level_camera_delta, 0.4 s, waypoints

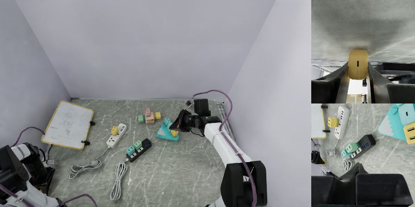R 89 670 444, -63 61 48, 72 69 6, 0. L -526 840 170, 5 93 -36, 99 0 13, 28. Camera 864, 1 74 67, 100 -1 0

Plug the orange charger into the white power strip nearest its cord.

R500500500501501500500 L532433506500501500472
